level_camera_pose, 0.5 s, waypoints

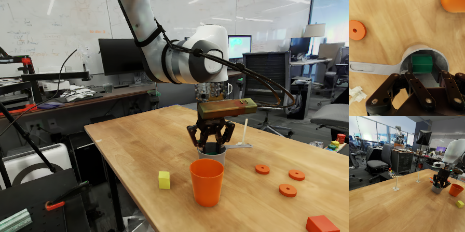R 93 284 507, 0 100 0, -98 0 -18, 43. Camera 326, -2 30 95, 100 6 0
R523571377500600500402500482043

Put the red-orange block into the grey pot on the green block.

R527558368500600500402500483043
